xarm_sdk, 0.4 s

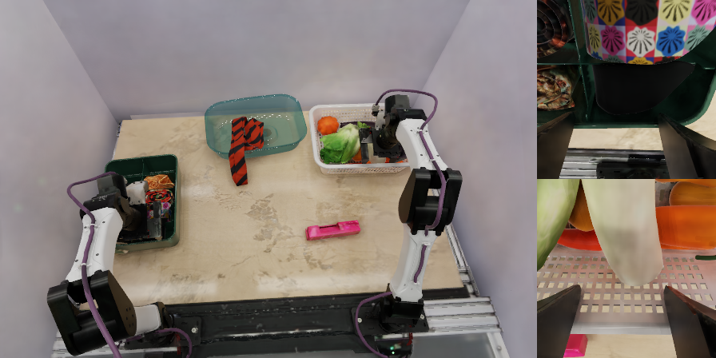R 467 -357 90, 30 -1 -95, -3 -100 0, 86. L 246 367 92, 25 2 -97, 7 -100 0, 86. Camera -97 18 961, 51 -2 -86, -5 -100 -1
right.set_servo_cartesian([466.8, -357.2, 90.1, 179.9, -17.3, -1.5])
right.set_gripper_position(850)
left.set_servo_cartesian([245.6, 366.8, 91.8, 179.8, -14.8, 4.0])
left.set_gripper_position(850)

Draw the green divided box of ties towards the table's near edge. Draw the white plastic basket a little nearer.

right.set_servo_cartesian([430.2, -356.7, 99.3, 180.4, -17.0, -1.6])
left.set_servo_cartesian([167.1, 364.5, 92.6, 180.2, -10.5, 4.0])
